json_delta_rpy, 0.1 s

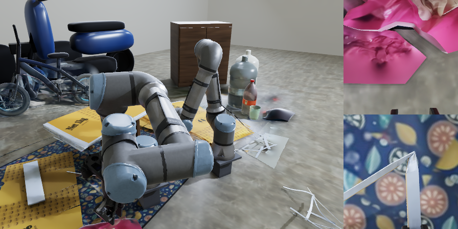R 246 13 65, 0 0 -100, -82 57 0, 12. L -394 504 375, 15 8 -98, 48 -87 0, 30. Camera -921 611 922, 80 -44 -41, -49 -87 0

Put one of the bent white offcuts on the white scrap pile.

{"right": {"position": {"x": -1.9, "y": -1.0, "z": 5.6}, "grip": 0.00}, "left": {"grip": 0.35}}
